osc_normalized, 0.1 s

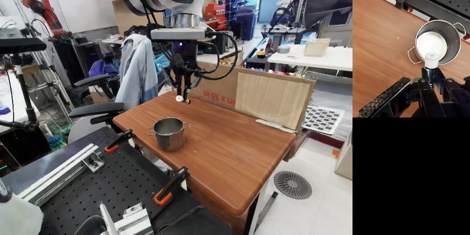R 493 10 139, -34 -14 -93, -48 88 4, 15. Camera 168 -356 377, 53 66 -54, 74 -67 -10

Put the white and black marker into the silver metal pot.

[-0.083, -0.012, 0.026, -0.037, 0.065, -0.002, 1.00]
